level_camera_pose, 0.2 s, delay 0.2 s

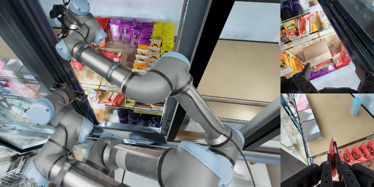R -436 607 790, -60 74 30, 46 2 89, 11. L -319 650 473, -5 66 75, -90 -35 24, 87. Camera 928, -1 83 56, 100 2 0
R391652448440574530546502589011 L420663368495566575410465524087

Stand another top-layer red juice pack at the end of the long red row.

R382652442433573514520500598000
